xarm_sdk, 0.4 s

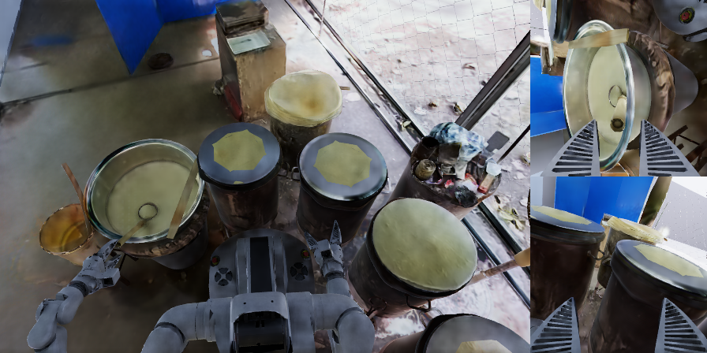R 365 -259 377, 93 -1 -36, 11 -94 31, 119. L 338 575 362, 79 -7 -60, -60 5 -80, 62. Camera -132 -21 1504, 56 -2 -83, -6 -100 -2
right.set_servo_cartesian([365.4, -258.8, 377.2, 138.5, -61.7, 44.6])
right.set_gripper_position(843)
left.set_servo_cartesian([337.7, 575.0, 361.5, -127.2, -0.4, -95.1])
left.set_gripper_position(441)

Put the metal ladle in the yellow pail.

right.set_gripper_position(842)
left.set_servo_cartesian([386.7, 576.9, 327.3, -126.7, 0.2, -95.1])
left.set_gripper_position(403)
